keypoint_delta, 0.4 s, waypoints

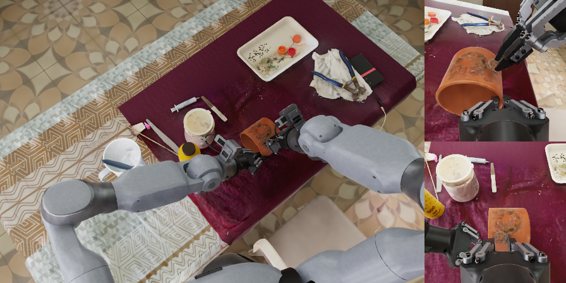R 175 1017 400, -26 91 33, 79 0 62, 23. L 179 1098 379, 69 62 37, 61 -23 -76, 8. Camera 1158, 0 93 37, 100 0 0

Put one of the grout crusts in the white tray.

R500493502505501505495501498 L500500500495502506505498494
